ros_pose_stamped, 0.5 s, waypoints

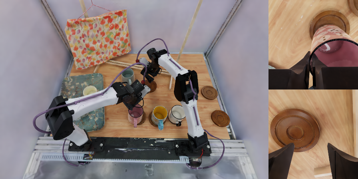R 452 -89 61, 14 27 -95, 87 -50 -1, 65. L 207 42 122, 28 -26 -92, -77 -64 -6, 5. Camera -117 12 856, 51 2 -86, 2 -100 -2
right_pose: {position: {x: 0.4519, y: -0.0890, z: 0.0614}, orientation: {x: -0.855, y: -0.496, z: -0.131, w: 0.080}}
right_gripper: {position: 0.0649}
left_pose: {position: {x: 0.2071, y: 0.0423, z: 0.1219}, orientation: {x: 0.886, y: -0.422, z: 0.187, w: 0.056}}
left_gripper: {position: 0.0053}

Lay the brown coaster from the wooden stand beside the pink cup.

right_pose: {position: {x: 0.4510, y: -0.0899, z: 0.0584}, orientation: {x: -0.856, y: -0.494, z: -0.127, w: 0.079}}
right_gripper: {position: 0.0653}
left_pose: {position: {x: 0.2155, y: 0.0314, z: 0.1306}, orientation: {x: 0.882, y: -0.409, z: 0.221, w: 0.072}}
left_gripper: {position: 0.0000}
